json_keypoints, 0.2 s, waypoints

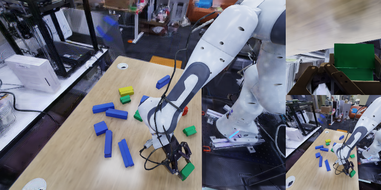R 283 304 58, -64 50 -58, -64 -77 4, 64. Camera 467 513 693, 7 -69 -72, -98 -16 5
{"arm": {"points": [359.9, 244.7, 127.6, 309.1, 336.7, 56.1, 256.0, 272.3, 59.8]}}

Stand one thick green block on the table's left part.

{"arm": {"points": [366.6, 259.8, 111.6, 301.6, 337.7, 44.1, 274.8, 303.2, 44.2]}}
